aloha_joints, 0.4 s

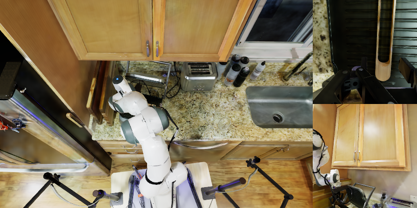R joints 18 26 -2 -112 -14 141 -43, 615 151 118, 10 -13 -99, -92 36 -14, 51. Camera -130 57 1438, 46 -6 -88, -13 -99 0
[0.311, 0.447, -0.035, -1.958, -0.241, 2.462, -0.746, 0.60]

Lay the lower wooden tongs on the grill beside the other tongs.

[0.292, 0.236, -0.019, -2.082, -0.038, 2.388, -0.661, 0.59]
